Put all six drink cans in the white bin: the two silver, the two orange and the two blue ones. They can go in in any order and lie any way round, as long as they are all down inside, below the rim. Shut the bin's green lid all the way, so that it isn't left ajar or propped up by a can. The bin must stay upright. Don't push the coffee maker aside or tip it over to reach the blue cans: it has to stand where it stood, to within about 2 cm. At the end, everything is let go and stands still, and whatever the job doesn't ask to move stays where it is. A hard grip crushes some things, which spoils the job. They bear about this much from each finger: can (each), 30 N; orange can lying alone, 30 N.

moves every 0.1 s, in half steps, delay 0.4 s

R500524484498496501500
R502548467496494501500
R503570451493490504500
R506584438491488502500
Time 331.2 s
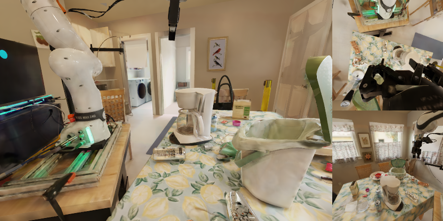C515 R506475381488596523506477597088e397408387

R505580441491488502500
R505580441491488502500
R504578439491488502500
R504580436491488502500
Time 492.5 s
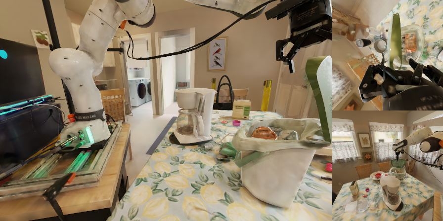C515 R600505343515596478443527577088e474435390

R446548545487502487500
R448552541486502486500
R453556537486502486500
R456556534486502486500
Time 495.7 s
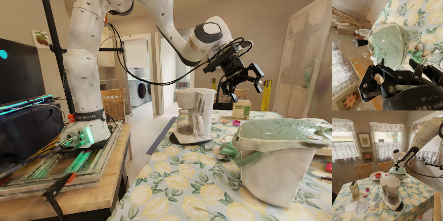C515 R576528372530586459449551570088e453418405

R504504499
R503504497
hold
hold
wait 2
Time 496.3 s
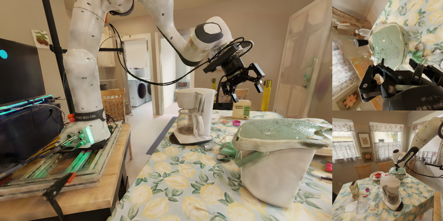C515 R577528371530586458449551569088e454419405

hold
R487498519504500502500
R474498537509500505500
R461498553514500507500
R453496562516500510500
R447496562519500510500
R451496551518500509500
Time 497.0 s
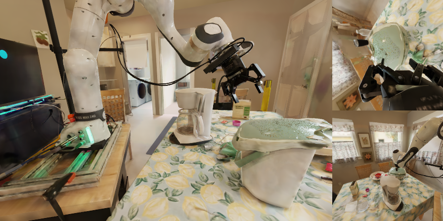C515 R577529371530586458449551569088e454419405

R453496544516498510500
R455498540515498508500
R457498539515496508500
R460500536512496508500
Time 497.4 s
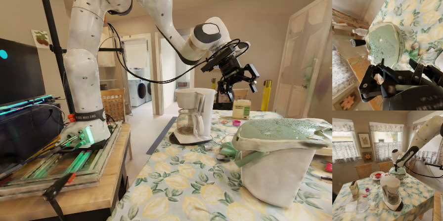C515 R574528377527588461449548571088e452418405

R460498536512496508500
R461498535512496508500
R463498536514496507500
R466498531512494508500
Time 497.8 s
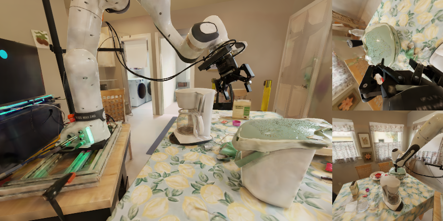C515 R572528381525590463449544573088e450416405

R469498526511494507500
R473498520509494505500
R474500519509496505500
R474500519509496505500
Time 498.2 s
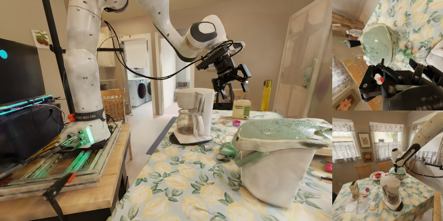C515 R570528383524591465448542574088e449416404

R476500518509496505500
R479498515508496504500
R484498508504496502500
R491498502
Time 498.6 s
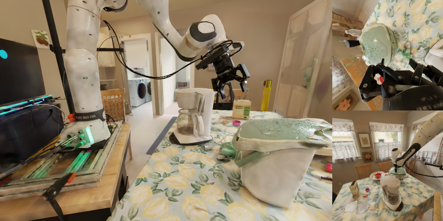C515 R569528384523591466448541575088e448415404

hold
hold
R505502496
R506502498
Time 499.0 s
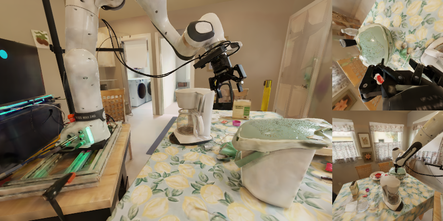C515 R566528387522593470445538575088e446414403

R506502498
R506502498
R506502498
R506502498
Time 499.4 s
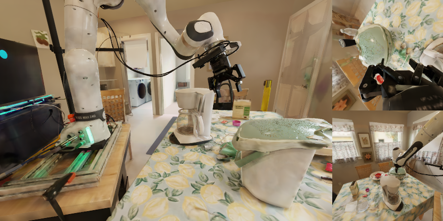C515 R565527387522593470445537575088e446414402

R506502498
R506502498
R506502498
R506500498
R506500498
R507498499
R507498499
R504498499
hold
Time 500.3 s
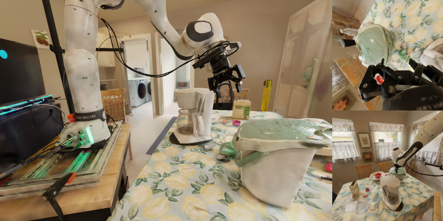C515 R565528386522593470445537575088e446414402

hold
hold
hold
hold
hold
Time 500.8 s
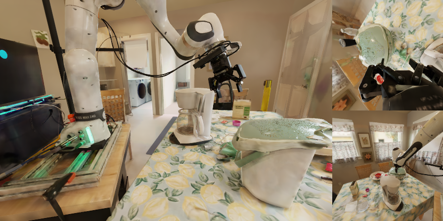C515 R566528386522593470445538574088e446414402

hold
hold
hold
hold
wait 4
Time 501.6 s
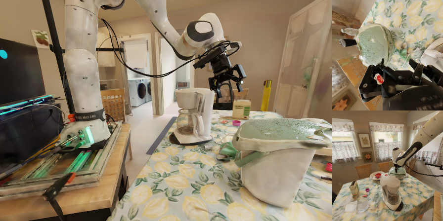C515 R566528386522593469445538575088e446414402

done
